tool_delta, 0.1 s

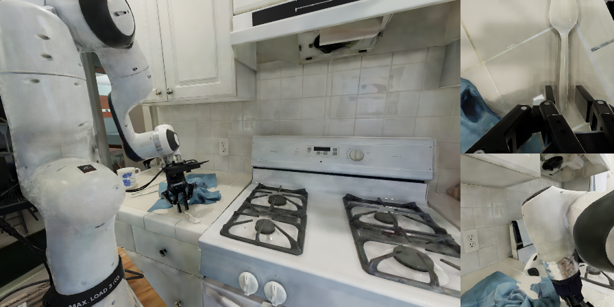R -209 382 695, 21 94 -26, -76 0 -64, 25. Camera 396, -1 22 97, 100 4 0

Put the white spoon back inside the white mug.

R500500500500500500497
